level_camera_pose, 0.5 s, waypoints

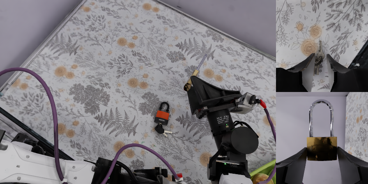R 151 556 227, -21 -2 98, 0 100 2, 57. L 48 714 -28, 65 76 -1, -2 0 -100, 24. Camera 762, 0 94 34, 100 0 0
R538639307479498598500600502057 L512679243565576499498500400024

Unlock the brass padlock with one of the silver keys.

R538641307479500598501600500016 L512685243567574501502500400024
